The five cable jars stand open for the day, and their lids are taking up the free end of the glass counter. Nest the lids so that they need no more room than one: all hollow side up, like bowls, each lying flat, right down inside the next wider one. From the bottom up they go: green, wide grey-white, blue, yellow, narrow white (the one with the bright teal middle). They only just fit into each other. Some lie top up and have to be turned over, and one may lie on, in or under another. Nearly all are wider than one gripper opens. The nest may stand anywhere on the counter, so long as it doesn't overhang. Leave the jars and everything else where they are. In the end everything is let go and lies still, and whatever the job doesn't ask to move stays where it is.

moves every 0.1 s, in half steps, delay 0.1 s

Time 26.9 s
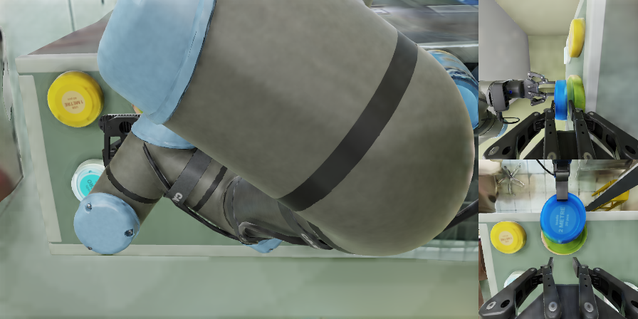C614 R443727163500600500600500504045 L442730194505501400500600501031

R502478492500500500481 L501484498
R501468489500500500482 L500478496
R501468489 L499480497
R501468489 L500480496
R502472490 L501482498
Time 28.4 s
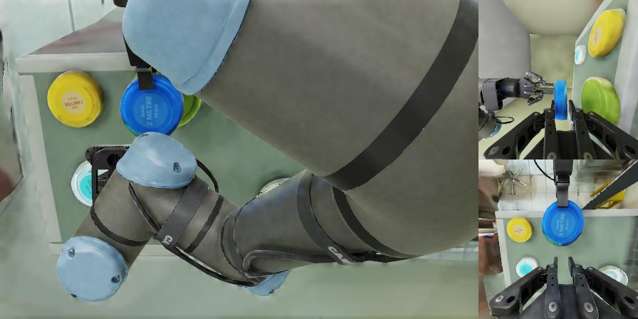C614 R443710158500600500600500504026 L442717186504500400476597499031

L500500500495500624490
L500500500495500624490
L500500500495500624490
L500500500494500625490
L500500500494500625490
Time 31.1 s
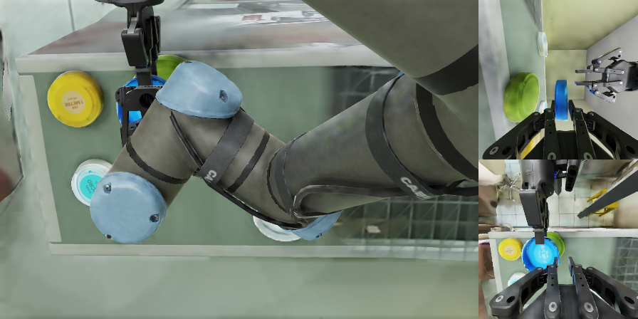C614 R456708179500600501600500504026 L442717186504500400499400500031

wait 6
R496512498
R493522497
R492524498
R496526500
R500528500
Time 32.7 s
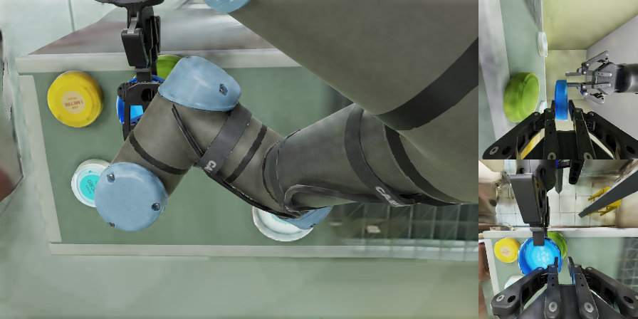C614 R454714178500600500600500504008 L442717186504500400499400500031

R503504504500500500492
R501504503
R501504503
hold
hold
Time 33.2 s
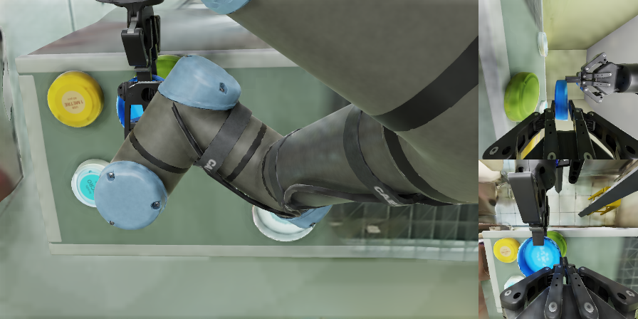C614 R454715178500600500600500504003 L442717186504500400499400500031

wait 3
L501500498500500500527
L501500498500500500527
L500500500500500500527
L500500500500500500520
L500500500500500500507
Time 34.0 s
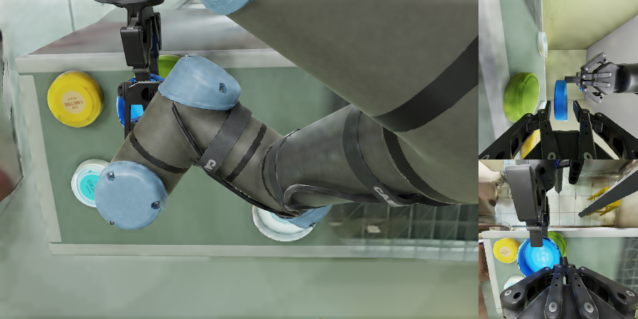C614 R454715178500600500600500504003 L442717186504500400499400500058

hold
hold
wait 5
R500498500 L498500508500500500517
R500496500 L499500515500500500517
R500494500 L499500522500500500517
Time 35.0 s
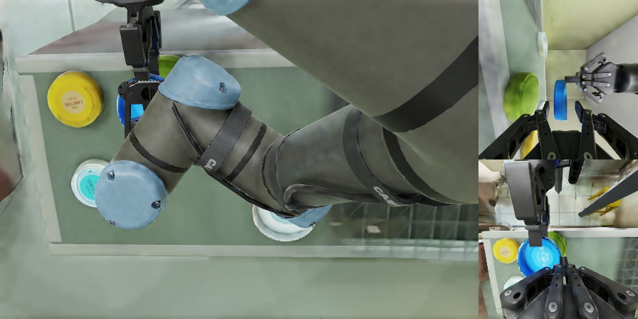C614 R454715178500600500600500504003 L442717187504500400499400500070

R500492500 L500500518
R500492500 L499500517
R498494499 L499500515
R498494499 L499502515
R498494499 L500502513
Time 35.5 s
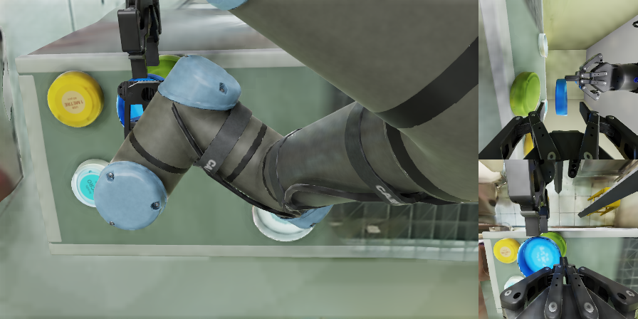C614 R455714178500600500600500504003 L442717190504500400499400500074

R501494498 L499502511
R499494497 L499502511
L500502509
L500502509
L498502508
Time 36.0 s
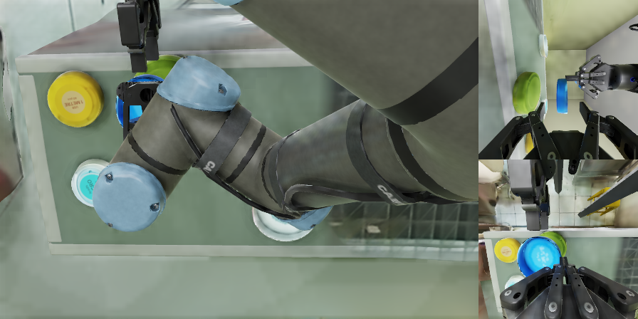C614 R454714178500600500600500504003 L442717192504500400499400500074

R500496500 L498502508
L498502508
L499504506
L499504506
L501504507
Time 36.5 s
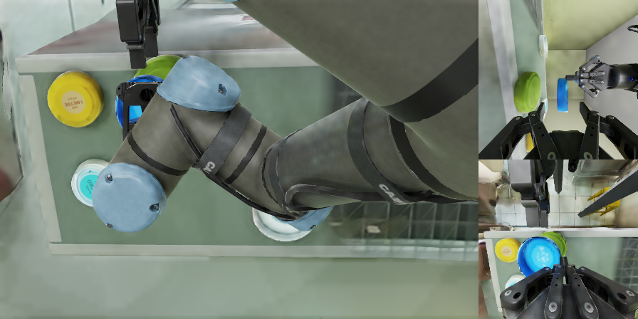C614 R454713178500600500600500504003 L441717194504500400499400500074

R500498500 L500502509
L500502509
L499502506
L499502506
L499502506
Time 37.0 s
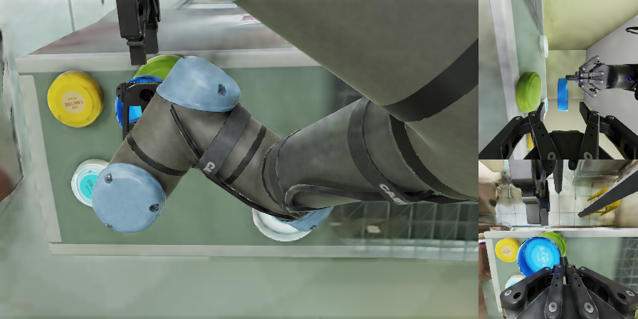C614 R454713178500600500600500504003 L442717195504500400499400500074

L499502506
L500502504
L499504502
hold
hold
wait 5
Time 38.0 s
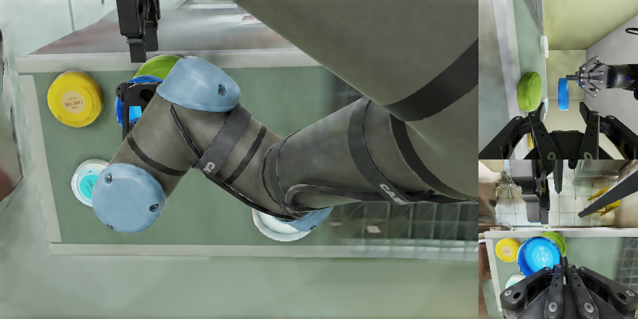C614 R454713178500600500600500504003 L441717196504500400499400500074

R520508485
R571530452
R637556416
R679572405
R678568422
R630548453
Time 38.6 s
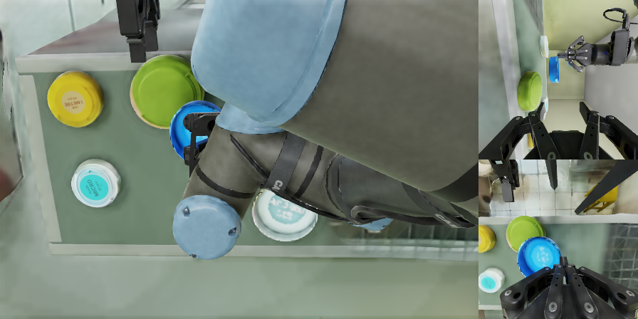C614 R478722164500600499600500504003 L441717196504500400499400500074

R564524481
R517508497
R501504503
R501504503
R501504503
hold
R500514500
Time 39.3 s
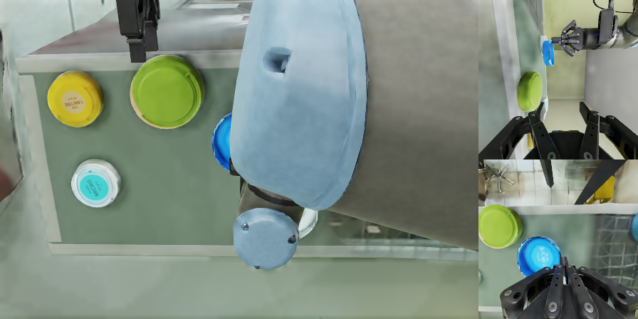C614 R490726160500600500600500504003 L441717196504500400499400500074

R500526500
R500534500
R500534500
R500530500
R500528500
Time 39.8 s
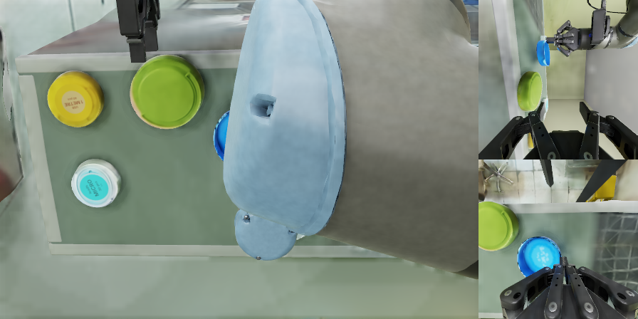C614 R490732160500600500600500504003 L441717196504500400499400500074

R500526500
R500518500
R500512500
R500508500
R500510500
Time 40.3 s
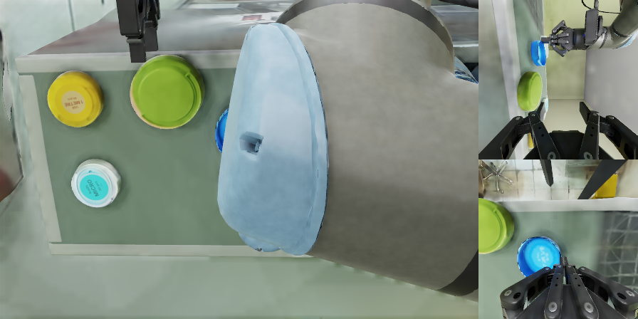C614 R490736160500600500600500504003 L441717196504500400499400500074

R500508500
R500504500502500501521
R500502500500500500521
R500500500500500500520
R500500500500500500508
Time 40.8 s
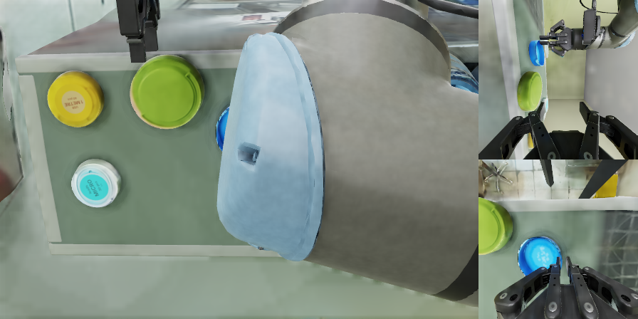C614 R490737160500600500600500504020 L441717196504500400499400500074

hold
hold
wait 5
R500488500
R500476500
R500466500
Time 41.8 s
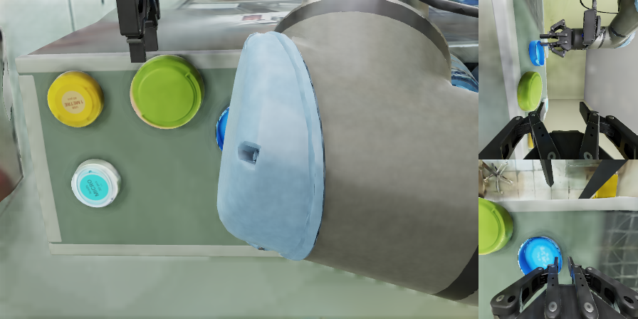C614 R490736160500600500600500504024 L441717196504500400499400500074

R502466501
R502466501
R500476500
R499488502
hold
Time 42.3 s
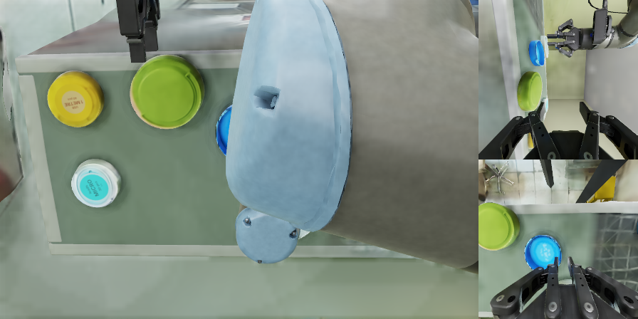C614 R490730160500600500600500504024 L441717196504500400499400500074

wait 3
R478500494
R418502481
R341506472
R287510479
R284510498
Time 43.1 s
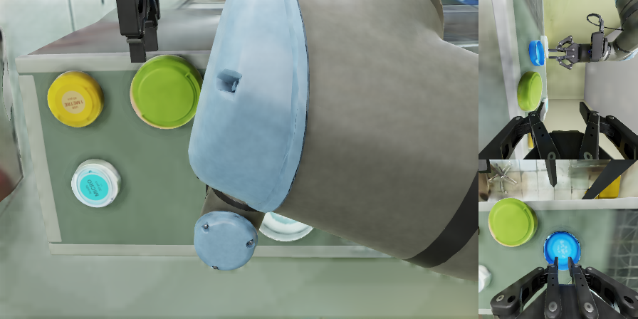C614 R467730156499600500600501504024 L441717196504500400499400500074

R341508509
R422506510
R482504505
hold
hold
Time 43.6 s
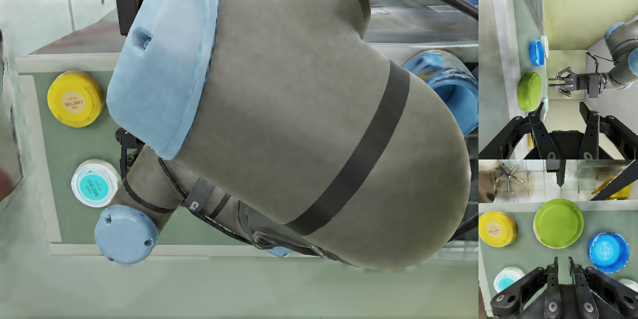C614 R447731157500600500600500504024 L441717196504500400499400500074

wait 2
L506526496
L519586493
L529640496
L525634503
L514572504
L504520502
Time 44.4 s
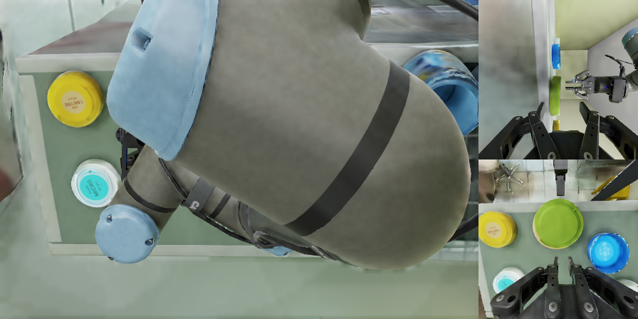C614 R447731157500600500600500504024 L445739196504500400500400500074

hold
hold
hold
R490506502500500500536
R480512504500500500536
R473516505500500500534
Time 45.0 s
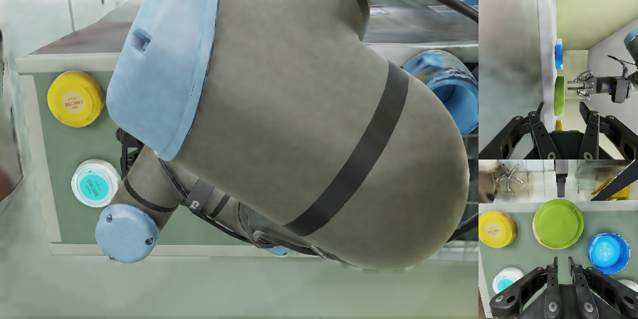C614 R446732158500600501600500504038 L445739196504500400500400500074

R481522502500500500522
R491528500500500500510
R497532501
R497532501
R497532501
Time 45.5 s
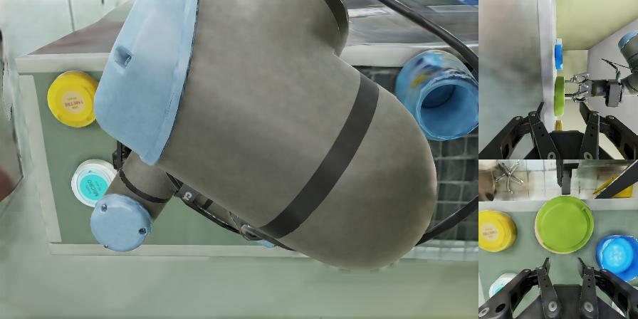C614 R444738158500600501600500504060 L445739196504500400499400500074

R500534500
R498524499
R498512510
R496502522
R497500534
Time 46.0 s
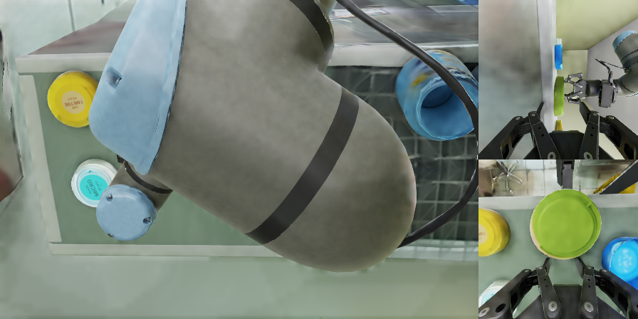C614 R444743159500600501600500504060 L445739196504500400499400500074

R496496531
R496494531
R496494531
R498496523
R498492504
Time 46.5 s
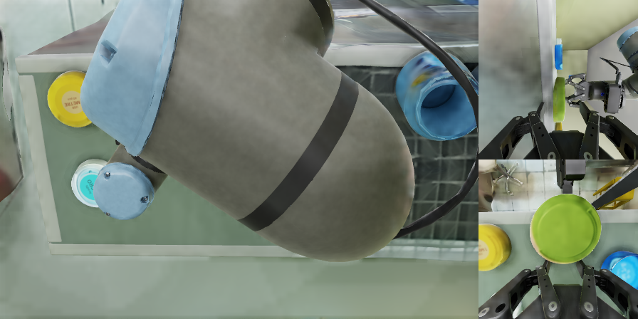C614 R444743167500600501600500504060 L445739196504500400499400500074

R498488486
R498476486
R498468490
R497462496
R499462497
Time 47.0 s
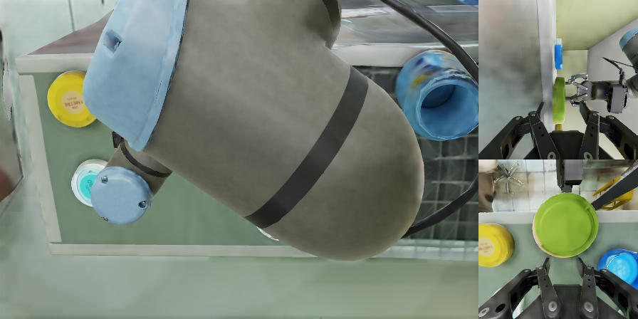C614 R444739166500600501600500504060 L445739196504500400499400500074

R499462497
R499462497
R499464497
R499466497
R499478497
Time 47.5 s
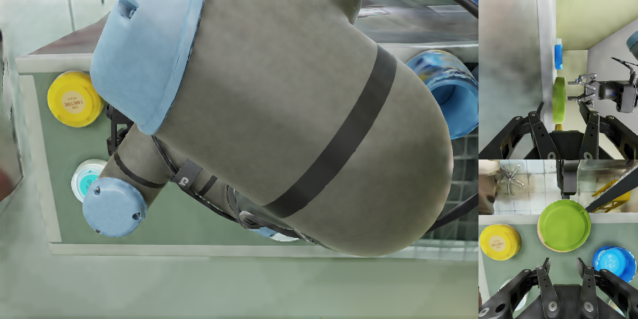C614 R444732166500600501600500504060 L445739196504500400499400500074

R499488497
R499496497
R499496497
R498496499
R498496499
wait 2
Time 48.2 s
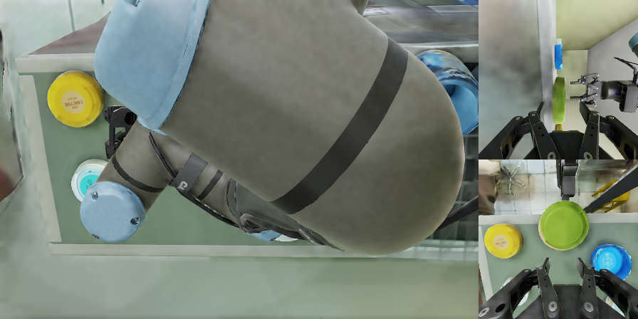C614 R444730165500600501600500504060 L445739196504500400499400500074

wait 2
L487500499
L477500498
L474500499
L487500500500500500460
L496500500500500500460
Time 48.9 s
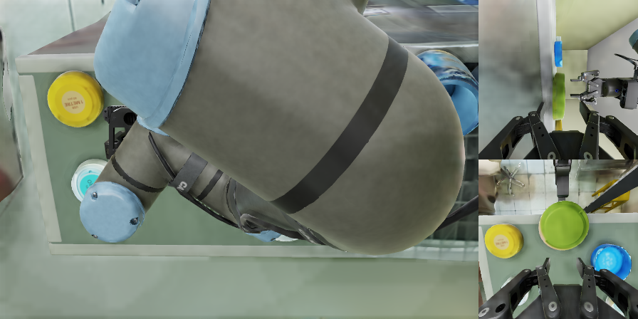C614 R444730165500600501600500504060 L442739195504500400499400500074

L498500499500500500460
L498500499500500500460
L498500499500500500460
L500502500502502501463
L500502500502502501463
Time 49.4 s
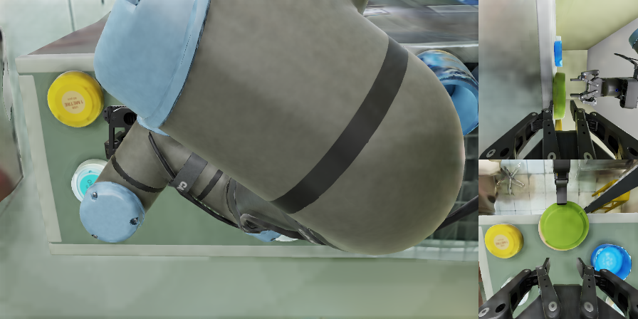C614 R444730165500600501600500504060 L442739195504500400499400500038

L500502500500500500463
hold
hold
hold
hold
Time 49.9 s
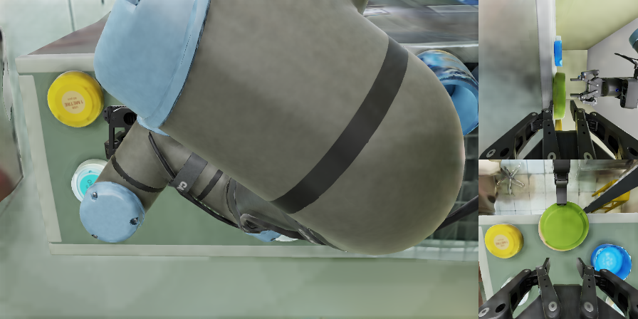C614 R444730165500600501600500504060 L442739195504500400499400500038

R500492491500500500466 L500492500
R500482482500500500466 L501482498
R500476476500500500468 L502474496
R502476477500500500484 L501470494
R502478477 L500472496
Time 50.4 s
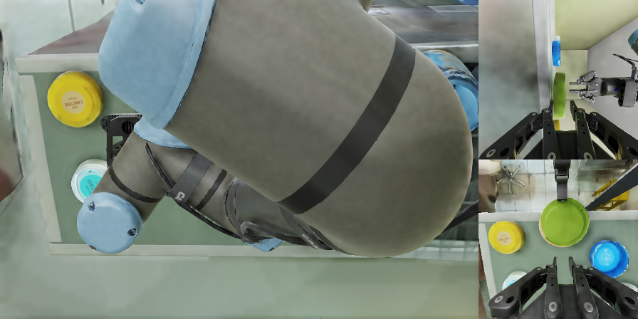C614 R443727163500600501600500504026 L442736195504500400499400500038

R502478477 L501472489
R502478477 L500472482
R501478478 L500470476
R501478478 L500470476
R501480478 L502472477
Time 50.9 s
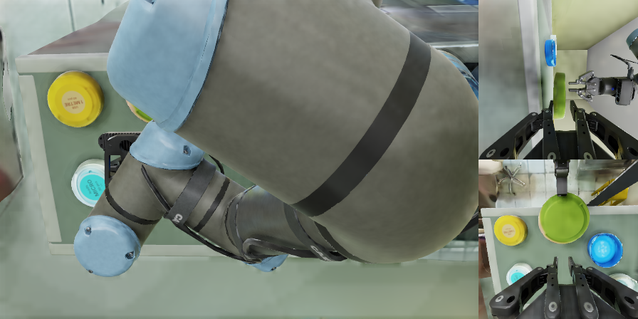C614 R444722157500600501600500504026 L442730192504500400499400500038

R503480479 L500472476
R503480479 L500472476
R501488487 L499480484501500456490
R501494494 L501488494504500411490
L501496498505500376490
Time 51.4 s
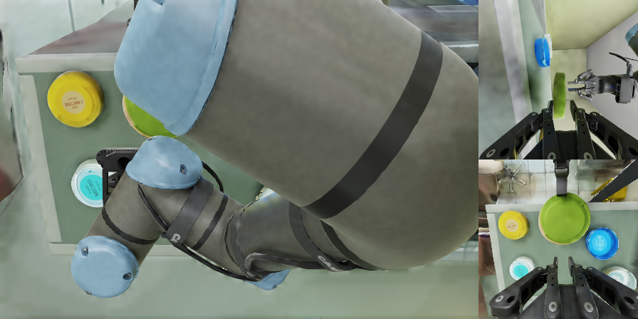C614 R444718154500600501600500504026 L442726188504500400476403499038

L501496498506500375490
L499496497504502374490
L498498499506500375490
L499496497505500376490
L499496497503500376490
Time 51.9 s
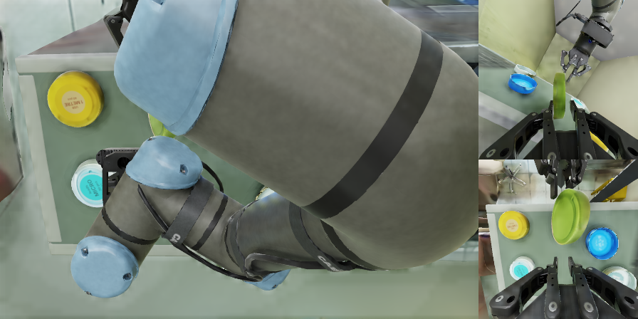C614 R444718154500600501600500504026 L443726188504501400410457496038

L499496497503502376490
L498496499503502376490
L500500500505500376490
L500498500505500376490
L500498500505500376490
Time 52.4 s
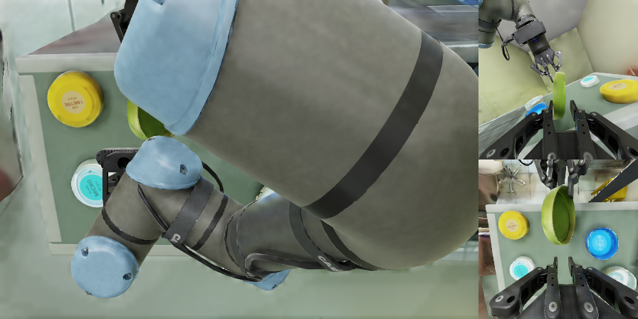C614 R444718154500600501600500504026 L443726188504500400414551497038

L498498499504500374490
L498500499504500374490
L498500499503500376490
L500500500503500422490
L500500500501500465490
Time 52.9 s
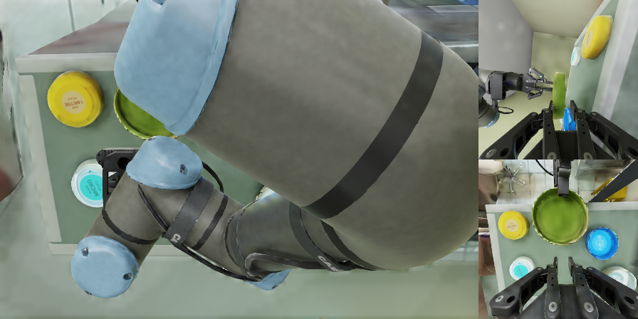C614 R444718154500600501600500504026 L443726188504500400493600500038

hold
hold
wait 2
R507498512
R529492547
R556486588
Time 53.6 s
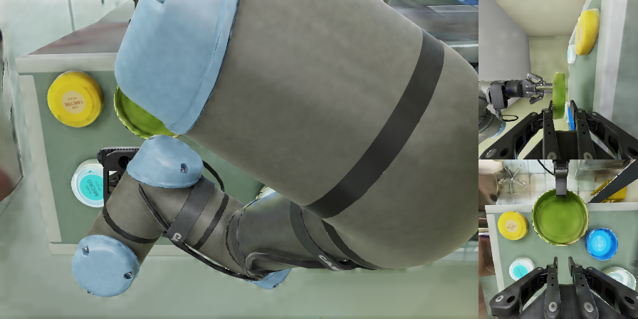C614 R445718155500600501600500504026 L443726188504500400500600500038

R574482616
R574484616
R553490585
R525496541
R505498509
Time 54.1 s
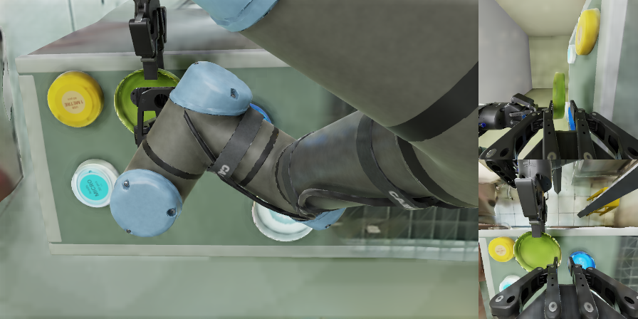C614 R459715177500600501600500504026 L443726188504500400501600500038

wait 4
R495510497
R492522498
R490528498
R496530500
R498532499
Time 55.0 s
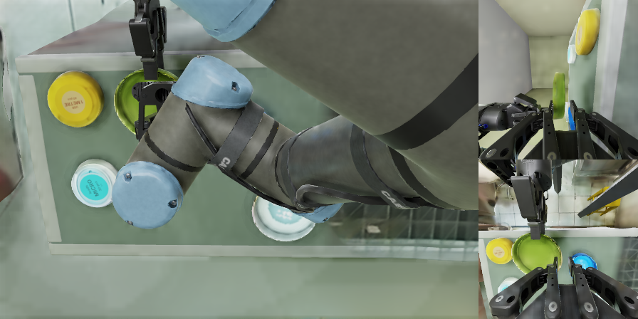C614 R458719177500600500600500504026 L443726188504500400501600500038

R500534500
R501532503
R501520503
R501510503501500498474
R502502501500500500474
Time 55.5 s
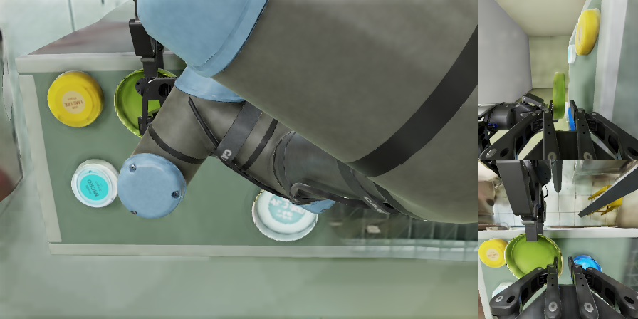C614 R458724177500600500600500504024 L443726188504500400501600500038

R502502501500500500476
R502504501500500500491
hold
hold
hold
